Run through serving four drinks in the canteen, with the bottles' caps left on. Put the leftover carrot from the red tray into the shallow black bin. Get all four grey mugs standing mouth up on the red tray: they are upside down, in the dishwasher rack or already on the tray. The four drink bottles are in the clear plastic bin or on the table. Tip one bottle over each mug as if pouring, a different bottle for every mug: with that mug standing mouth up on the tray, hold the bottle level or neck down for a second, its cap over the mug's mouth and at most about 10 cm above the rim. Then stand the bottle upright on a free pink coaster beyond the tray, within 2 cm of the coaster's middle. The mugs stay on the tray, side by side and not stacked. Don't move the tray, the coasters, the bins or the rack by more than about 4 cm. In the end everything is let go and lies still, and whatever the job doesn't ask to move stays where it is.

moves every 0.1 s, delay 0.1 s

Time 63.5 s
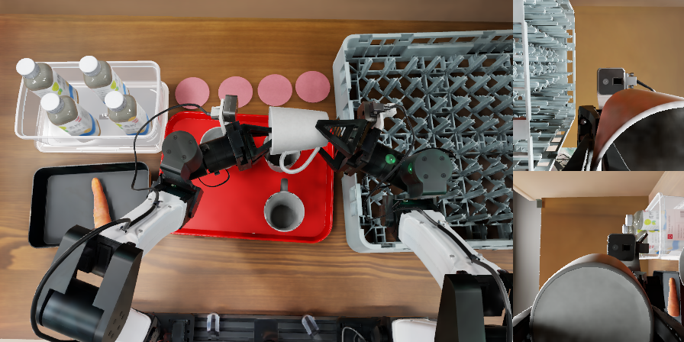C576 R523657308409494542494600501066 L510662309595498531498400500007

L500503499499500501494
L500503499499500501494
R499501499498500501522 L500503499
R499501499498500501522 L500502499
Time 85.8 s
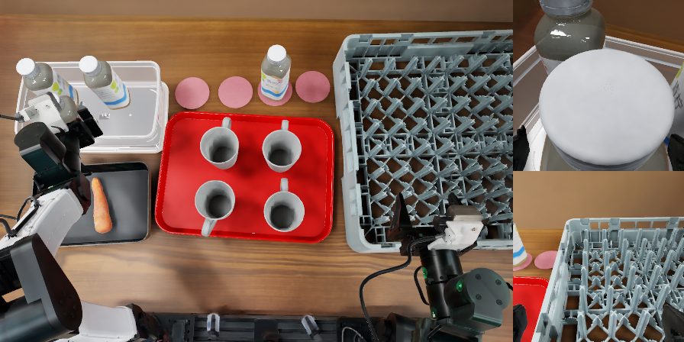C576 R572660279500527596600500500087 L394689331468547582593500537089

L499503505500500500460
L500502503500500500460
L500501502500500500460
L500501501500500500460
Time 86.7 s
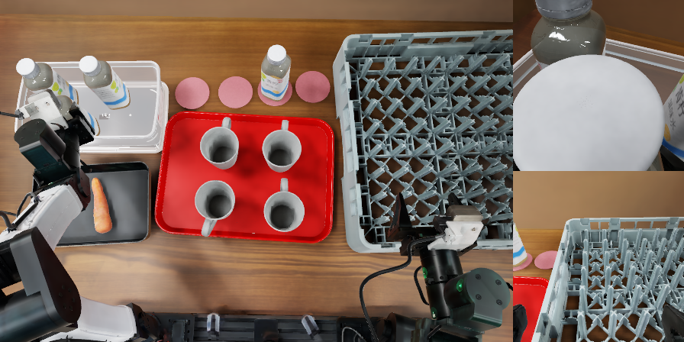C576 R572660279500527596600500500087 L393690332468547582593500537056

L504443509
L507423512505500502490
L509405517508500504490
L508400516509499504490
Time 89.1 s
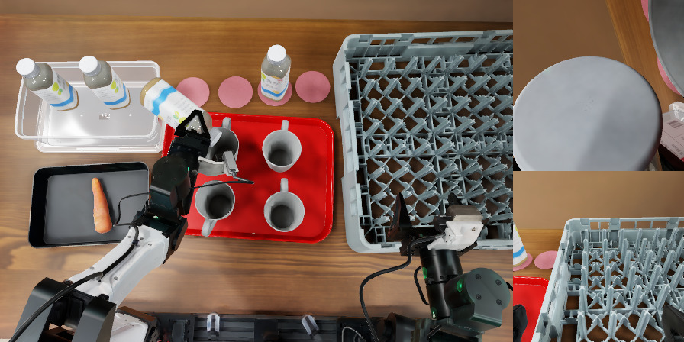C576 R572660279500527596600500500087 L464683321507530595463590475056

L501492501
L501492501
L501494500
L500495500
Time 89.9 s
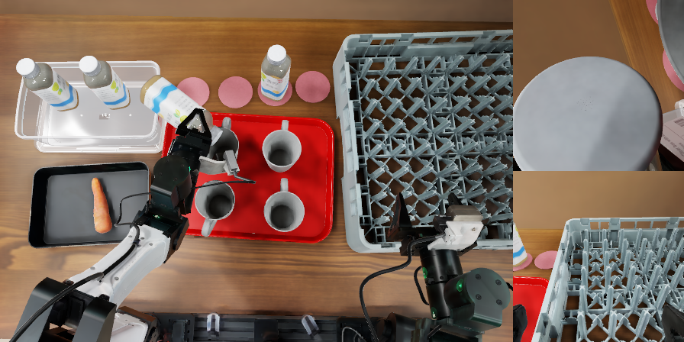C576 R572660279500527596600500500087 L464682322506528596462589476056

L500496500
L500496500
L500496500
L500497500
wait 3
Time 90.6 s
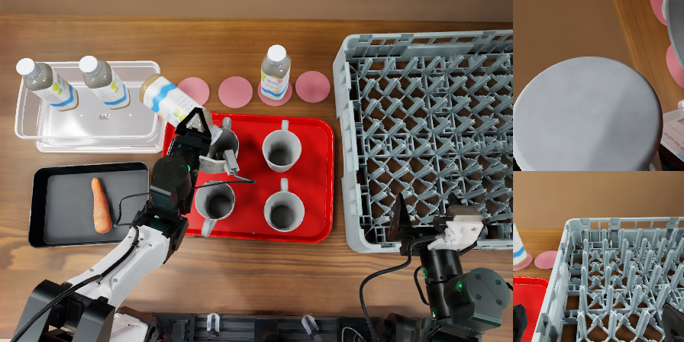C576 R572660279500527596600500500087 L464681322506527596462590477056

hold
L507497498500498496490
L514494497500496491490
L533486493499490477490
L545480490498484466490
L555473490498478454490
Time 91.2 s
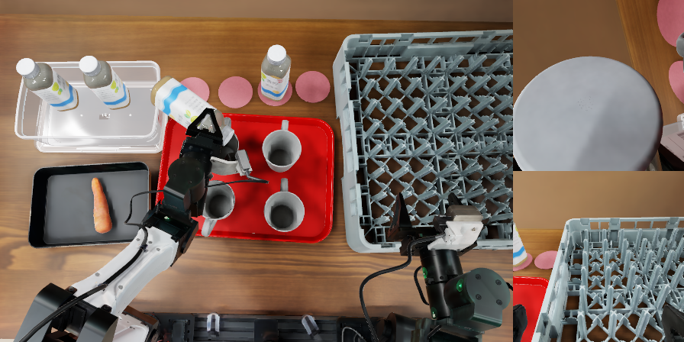C576 R572660279500527596600500500087 L474679320507529596471592475056

L554468492498472447490
L552470497498468442490
L551478501498466441490
L550490508497466441490
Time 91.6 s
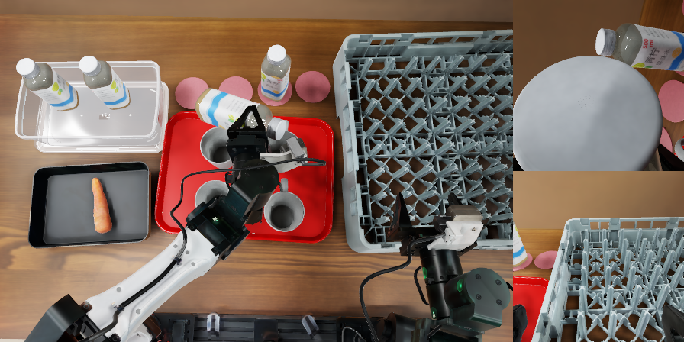C576 R572660279500527596600500500087 L499666316504532595522592468056

L550494513498467441490
L548500527499467440490
L546506538500468441490
L534522556500472448490
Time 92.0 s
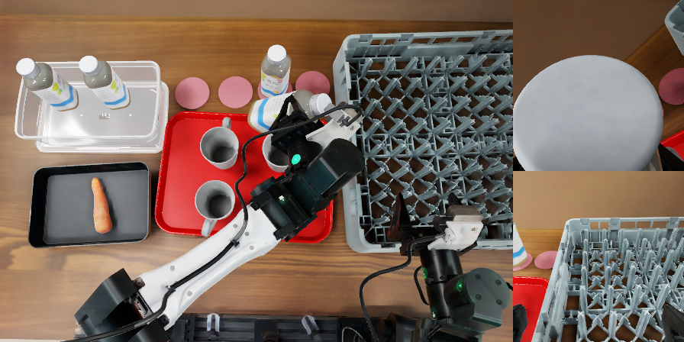C576 R572660279500527596600500500087 L521659321496539592574563476056

L523536569500476455490
L511550573498482465490
L501558575496485472490
L500563563495489479490
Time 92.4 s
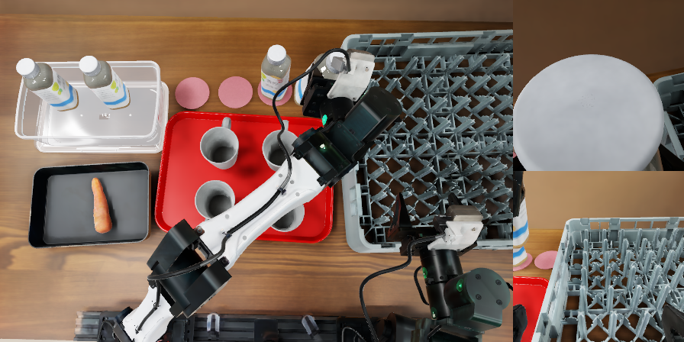C576 R572660279500527596600500500087 L532663342494541591597523497056

L503564553495493482490
L504566536495496488490
L502567526495497492490
L499562515496498496490
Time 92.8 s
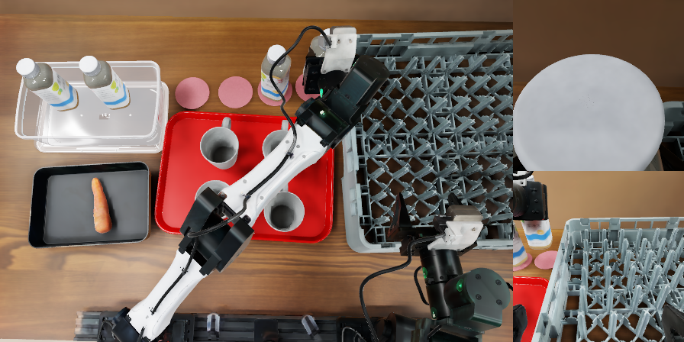C576 R572660279500527596600500500087 L534677358494544590600505504056

L497554509497498498490
L493543504496498500490
L491541502494498503490
L490541501493499504490
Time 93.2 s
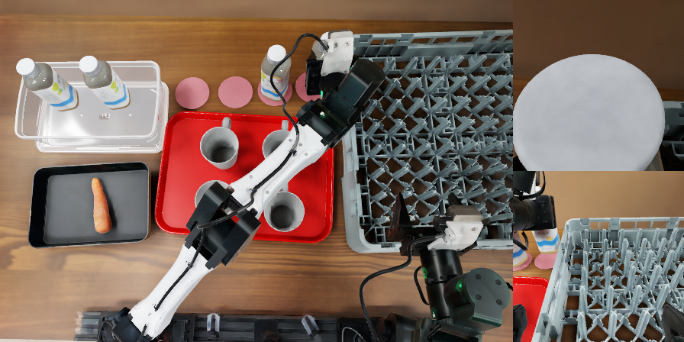C576 R572660279500527596600500500087 L536682361496542591600498505056

L490540501493499504490
L490540501493499504490
L490539501494499504490
L491535502494499503490
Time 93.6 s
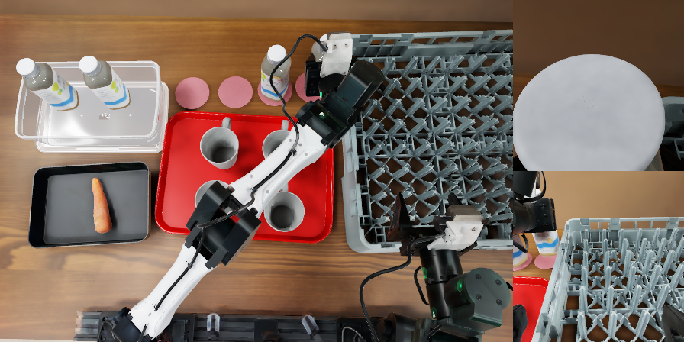C576 R572660279500527596600500500087 L536684361496544590600499505056

L494525501496499502490
L498511500
L500504499
L500504499
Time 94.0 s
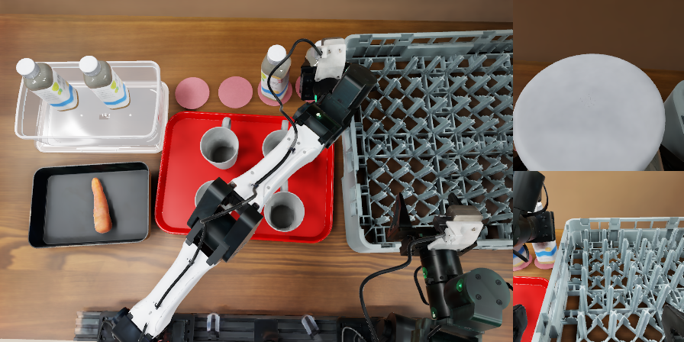C576 R572660279500527596600500500087 L534691361494546588600501506056

L500504499
L500503499
L500503499
L500503499
L500503499
L500503499
L500503499
L500503499
L500503499
L500503499
L500503499499500501535
L500503499499500501535
L501501500500500500527
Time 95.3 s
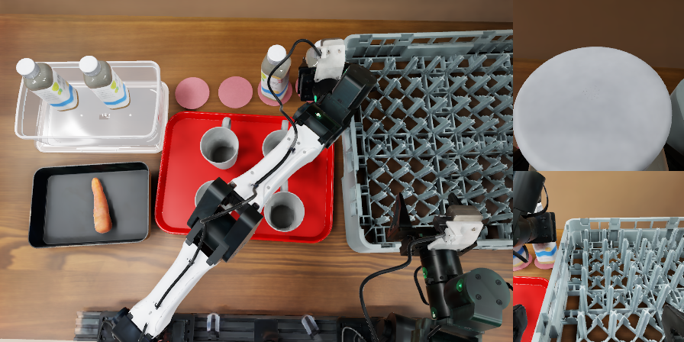C576 R572660279500527596600500500087 L533693361493548588600503506075

L502491502
L502490502
L502490502
L502492502
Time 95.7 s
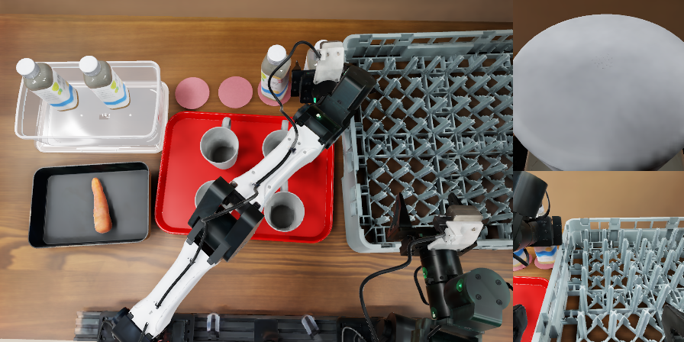C576 R572660279500527596600500500087 L533694361493548587600503507089

L502486495
L503480488
L503465471
L503447456
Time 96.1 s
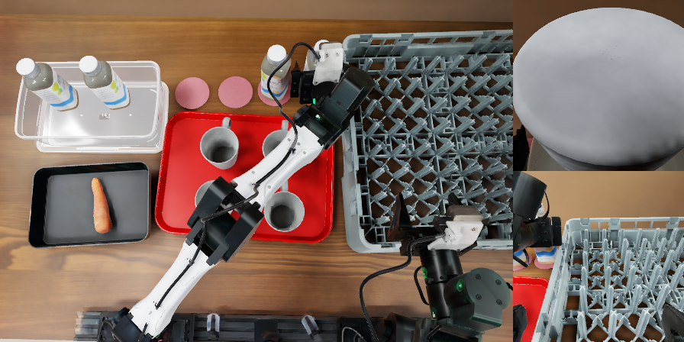C576 R572660279500527596600500500087 L533694360493549587600503507089

L485436453503500499500
L463428457505498496500
L436434471506496496500
L417447483504494496500
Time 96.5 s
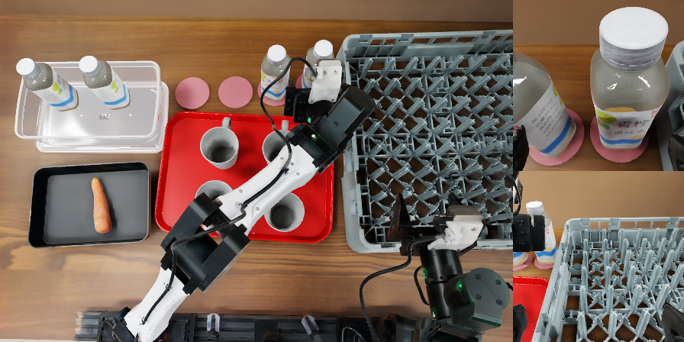C576 R572660279500527596600500500087 L527684344494551586600505504089

L407465490502494498500
L407476492500496499500
L412482490
L415483489500501499500
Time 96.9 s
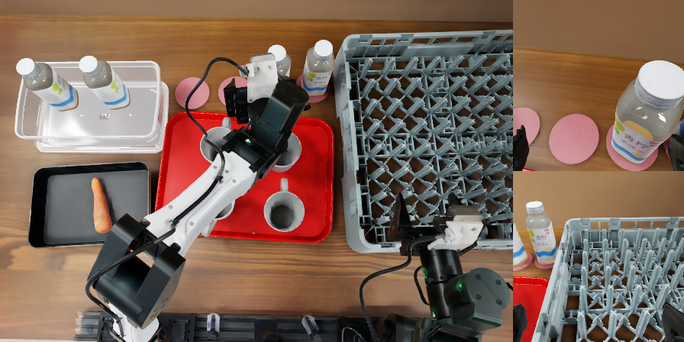C576 R572660279500527596600500500087 L495676342487550585599502514090

L416486489499501500500
L417488489
L419492489500503500500
L420494489500503500500
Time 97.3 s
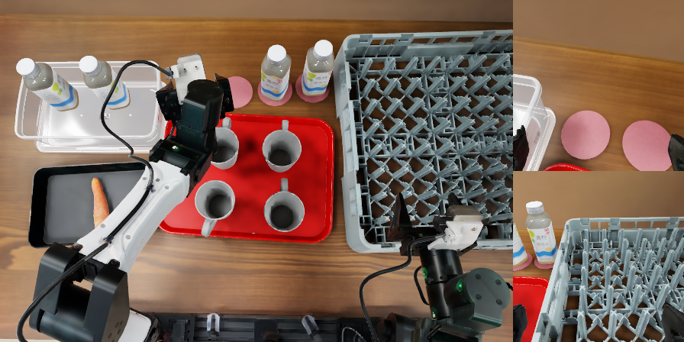C576 R572660279500527596600500500087 L463675341483552584598501519090

L422496489499504500500
L423497490500504500500
L429497490501505500500
L435497491501506500500
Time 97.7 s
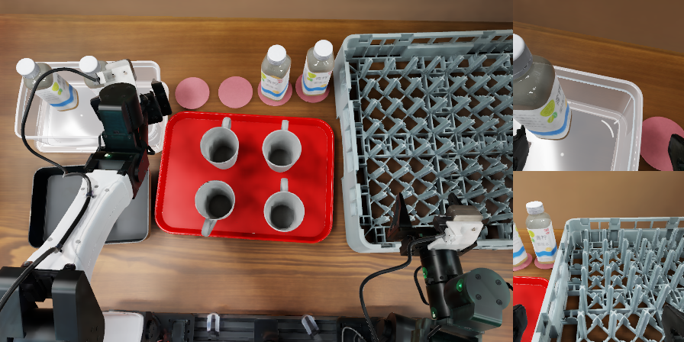C576 R572660279500527596600500500087 L432678339479555581597501524090

L456495493501507500500
L473494497501507500500
L492494500501507501500
L501494502502506501500
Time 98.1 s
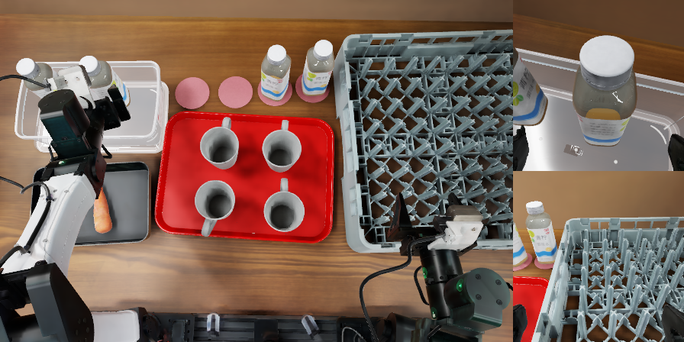C576 R572660279500527596600500500087 L414679336480556581597500524090

L502494502502504501500
L501495502501503501500
L500496500
L500496500
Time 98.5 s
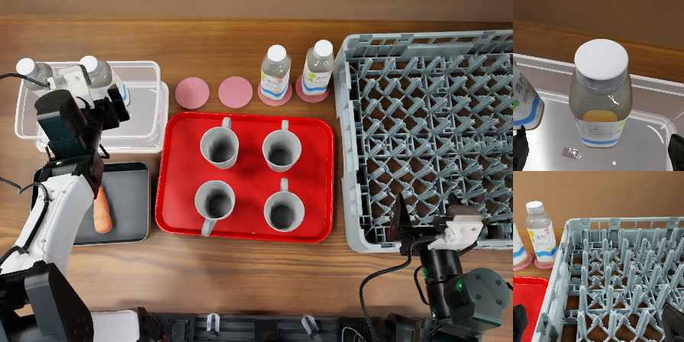C576 R572660279500527596600500500087 L415679337483555582598500521090

L500496500
L500496500
L499496500
L499496500
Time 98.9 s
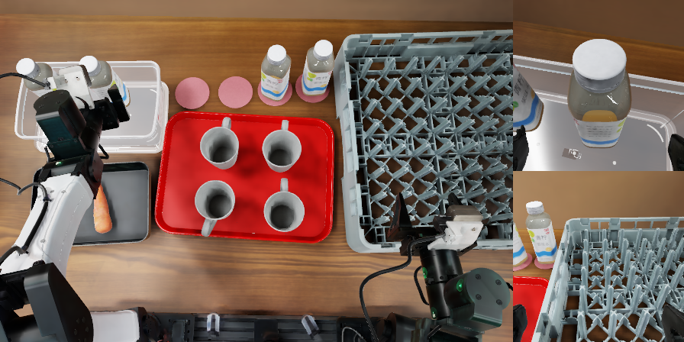C576 R572660279500527596600500500087 L415679337484555582598500519090

L500496500
L500496501
L500495501
L500495501
L500495501
L500495501
L499499507
L497504513
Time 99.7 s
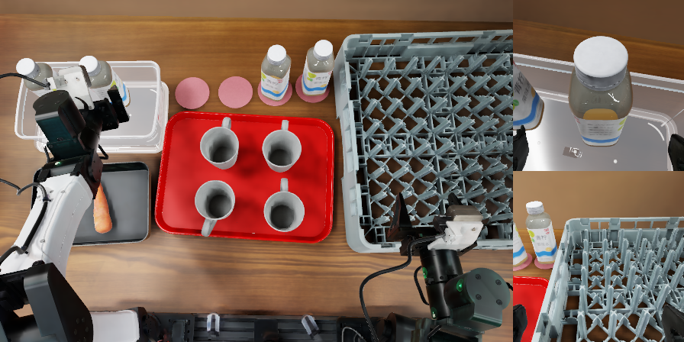C576 R572660279500527596600500500087 L415679337484555582598500519090

L495512522
L493526528
L493535530
L493535531
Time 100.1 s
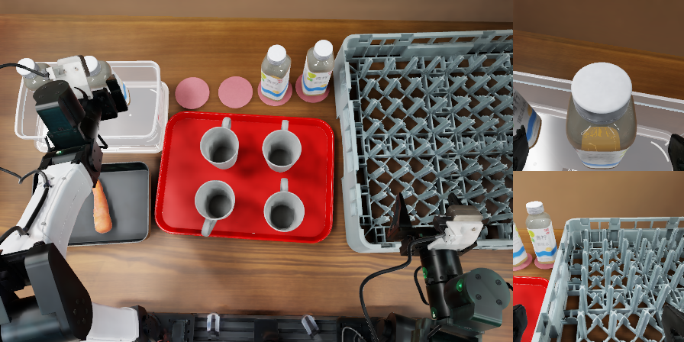C576 R572660279500527596600500500087 L413679343483553583598501519090

L494528527
L496524522
L498517513
L500514507
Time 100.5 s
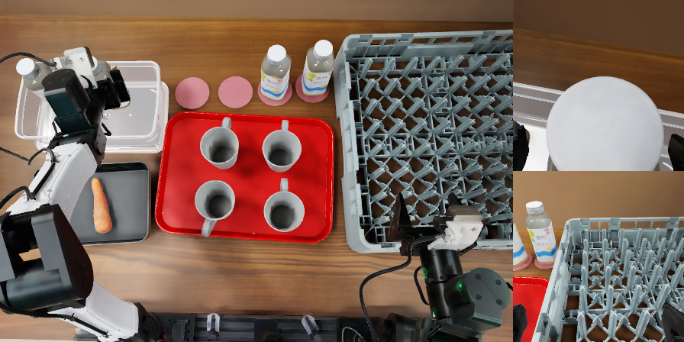C576 R572660279500527596600500500087 L411687351483554583598501519090

L501511504
L501510504
L501511503
L501512503
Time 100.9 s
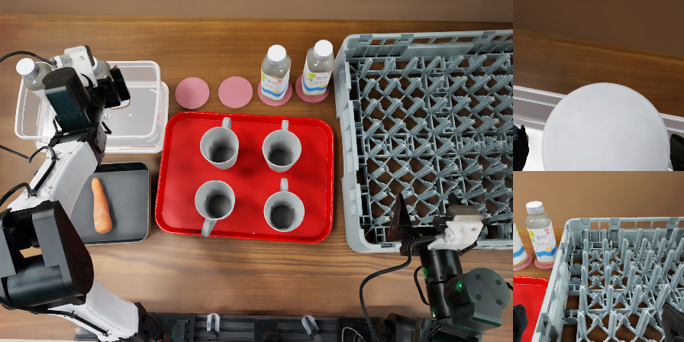C576 R572660279500527596600500500087 L411687352483554583598501519090

L501511502499500499460
L501506501500500499460
L501502501500500499460
L501501500500500499460
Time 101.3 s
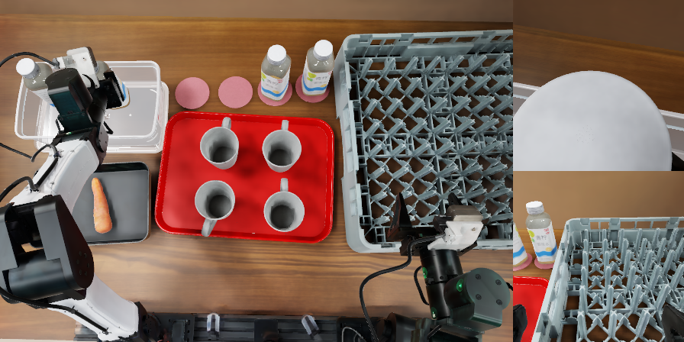C576 R572660279500527596600500500087 L411690353483554582598500519057

L501501500500500499460
L501501500500500499460
L501501500500500499460
L500483498
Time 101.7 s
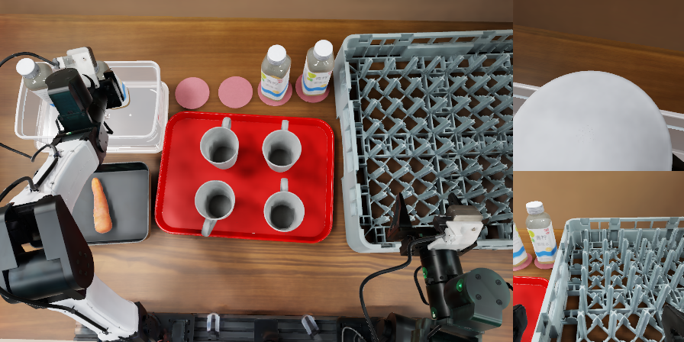C576 R572660279500527596600500500087 L411690353483554582598500519056

L500466496
L501446488
L501426481504500501490
L499406479508500502490
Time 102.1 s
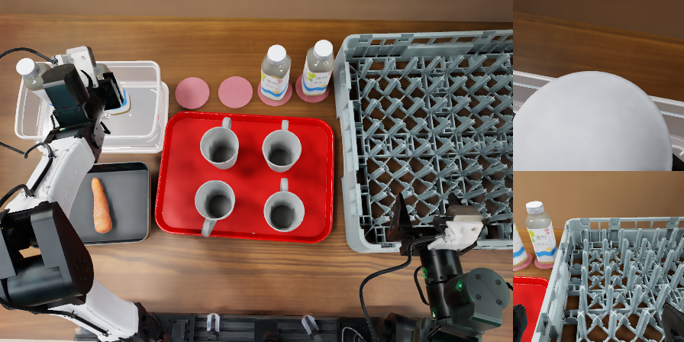C576 R572660279500527596600500500087 L412688350485562577598500519056

L497396479511499503490
L516415473511507514490
L536438466509515526490
L557468459505523537490
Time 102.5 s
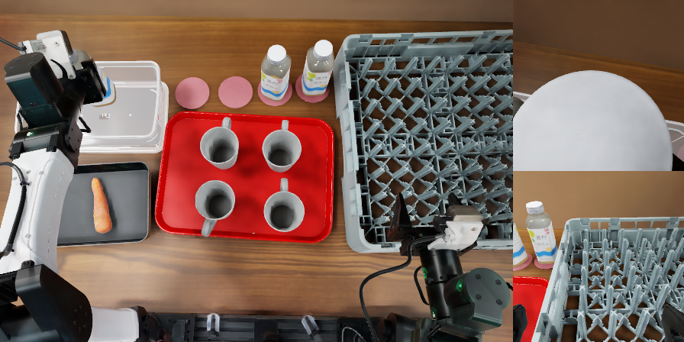C576 R572660279500527596600500500087 L414662343485554583599503516056

L570490457501527545490
L570501456500528549490
L566502456501527552490
L563504456503526553490
